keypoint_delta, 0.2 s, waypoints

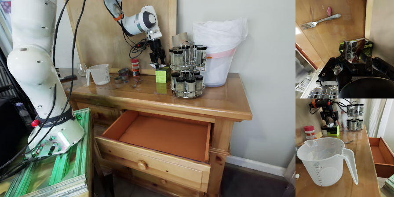R 61 254 939, 18 98 -12, 58 0 82, 71. Camera 350, -5 46 89, 100 10 0

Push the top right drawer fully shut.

R500500500493500490508500511
